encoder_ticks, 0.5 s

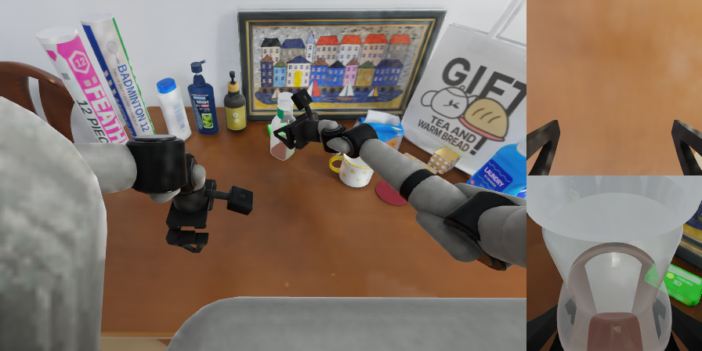R joints -29 15 -30 -73 22 15 -25, 689 1 111, 62 69 -38, 74 -67 0, 62. L joints -53 74 -74 -141 -7 58 -58, 348 189 115, -1 1 -100, -100 -1 1, 89. Torso joints 600. Base. Camera 62 59 566, 69 0 -72, 0 -100 0
1720,2213,1711,1215,2294,2222,1766,62,1441,2886,1204,445,1963,2704,1384,89,600,0,0,2048

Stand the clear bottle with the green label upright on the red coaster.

1656,2315,1659,1088,2257,2256,1781,21,1441,2886,1204,445,1963,2704,1384,89,600,0,0,2048
